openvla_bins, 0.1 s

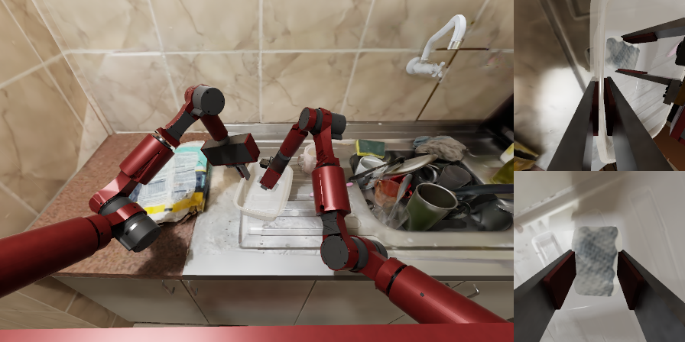R 37 37 767, -30 57 76, 43 -63 64, 41. L -37 14 728, 39 68 62, 88 -6 -48, 5. Base. Head 0 45. Camera 586, 0 -71 -70

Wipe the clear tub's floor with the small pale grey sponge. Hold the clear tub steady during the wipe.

128 129 129 128 128 128 82 128 128 128 128 128 128 0 128 128 128 128 128
